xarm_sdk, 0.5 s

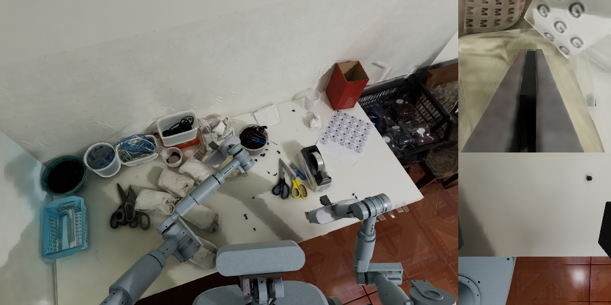R 384 -299 148, 30 8 -95, 24 -97 0, 88. L 709 87 79, 44 27 -86, 68 -73 12, 0. Camera 61 53 1254, 48 -2 -88, -8 -100 -2
right.set_servo_cartesian([384.3, -299.2, 147.6, -179.9, -18.0, 13.9])
right.set_gripper_position(850)
left.set_servo_cartesian([709.3, 87.1, 79.3, 172.1, -29.9, 47.0])
left.set_gripper_position(0)

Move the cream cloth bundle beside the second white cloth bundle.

right.set_servo_cartesian([383.6, -296.4, 147.8, -179.9, -18.1, 13.7])
left.set_servo_cartesian([705.7, 74.5, 78.6, 172.1, -30.0, 45.7])
